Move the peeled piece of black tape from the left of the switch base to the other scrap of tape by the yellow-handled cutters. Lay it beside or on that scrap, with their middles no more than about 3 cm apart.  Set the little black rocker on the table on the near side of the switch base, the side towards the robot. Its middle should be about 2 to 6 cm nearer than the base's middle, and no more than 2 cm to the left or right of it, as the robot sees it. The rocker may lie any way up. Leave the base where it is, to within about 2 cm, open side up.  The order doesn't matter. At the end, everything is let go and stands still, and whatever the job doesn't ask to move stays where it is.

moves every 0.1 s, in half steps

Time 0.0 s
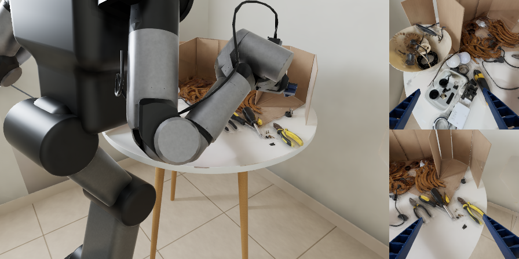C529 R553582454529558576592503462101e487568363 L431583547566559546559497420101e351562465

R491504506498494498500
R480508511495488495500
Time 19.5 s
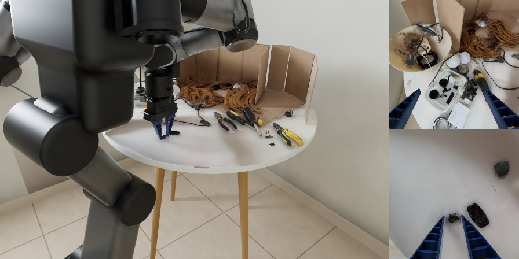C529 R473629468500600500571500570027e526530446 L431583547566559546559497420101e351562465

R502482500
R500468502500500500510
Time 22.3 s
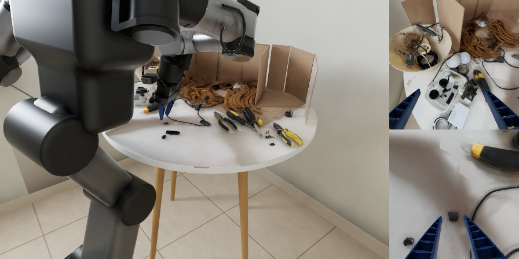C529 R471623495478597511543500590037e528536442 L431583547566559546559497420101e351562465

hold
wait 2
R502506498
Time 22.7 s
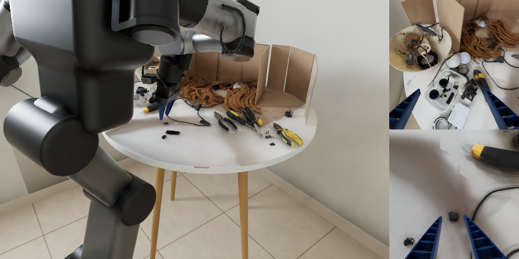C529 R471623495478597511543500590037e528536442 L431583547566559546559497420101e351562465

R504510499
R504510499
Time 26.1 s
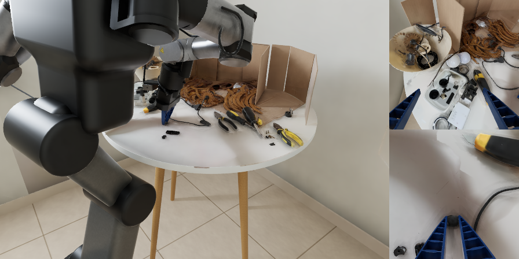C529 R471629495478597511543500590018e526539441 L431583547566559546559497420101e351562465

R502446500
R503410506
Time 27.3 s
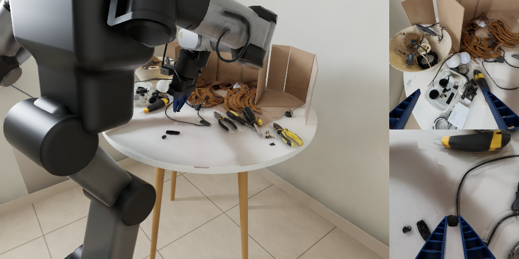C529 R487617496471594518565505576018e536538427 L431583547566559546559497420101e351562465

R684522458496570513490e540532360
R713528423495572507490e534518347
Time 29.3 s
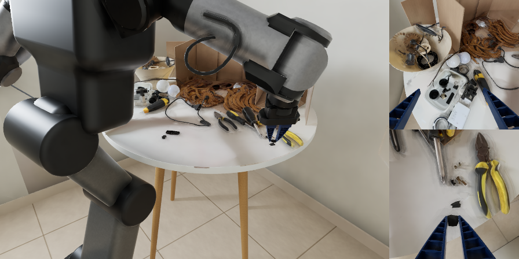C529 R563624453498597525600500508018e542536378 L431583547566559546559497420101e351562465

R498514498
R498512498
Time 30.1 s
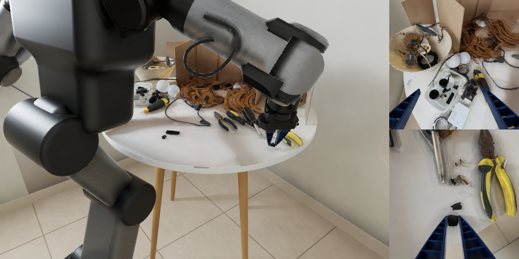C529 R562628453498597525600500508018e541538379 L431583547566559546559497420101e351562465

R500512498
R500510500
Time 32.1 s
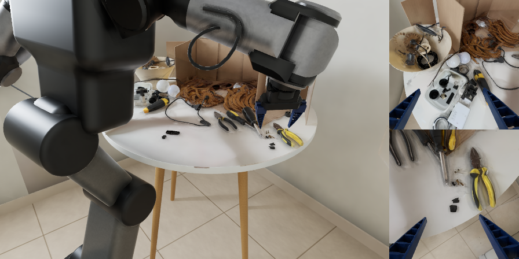C529 R562611453498597525600500508093e544528376 L431583547566559546559497420101e351562465

R502498500500500500513
hold
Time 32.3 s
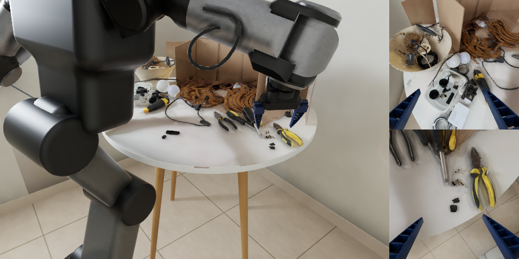C529 R562611453498597525600500508100e544528376 L431583547566559546559497420101e351562465

hold
hold
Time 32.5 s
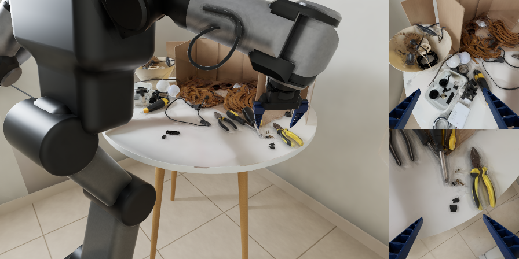C529 R562611453498597525600500508100e544528376 L431583547566559546559497420101e351562465

hold
hold
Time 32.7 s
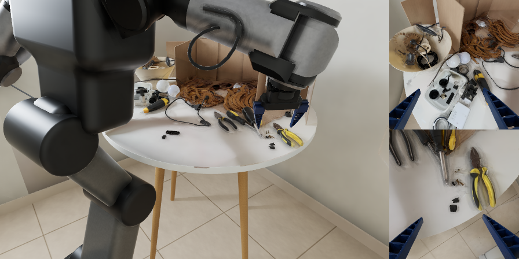C529 R562611453498597525600500508100e544528376 L431583547566559546559497420101e351562465

hold
hold
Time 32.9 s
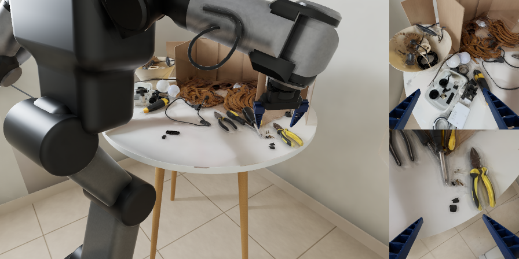C529 R562611453498597525600500508100e544528376 L431583547566559546559497420101e351562465

hold
hold
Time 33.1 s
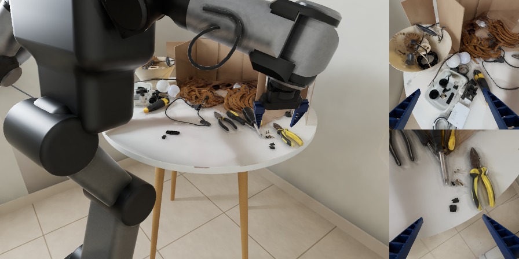C529 R562611453498597525600500508100e544528376 L431583547566559546559497420101e351562465

hold
hold
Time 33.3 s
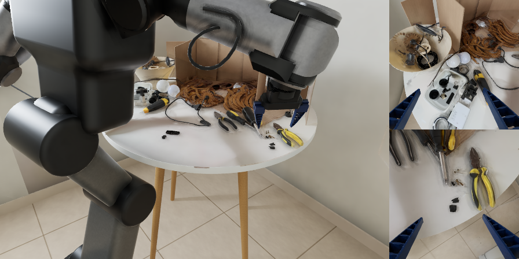C529 R562611453498597525600500508100e544528376 L431583547566559546559497420101e351562465

hold
hold
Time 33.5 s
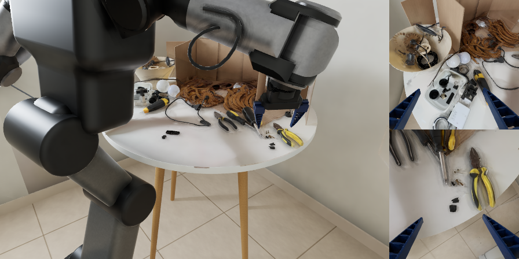C529 R562611453498597525600500508100e544528376 L431583547566559546559497420101e351562465

done
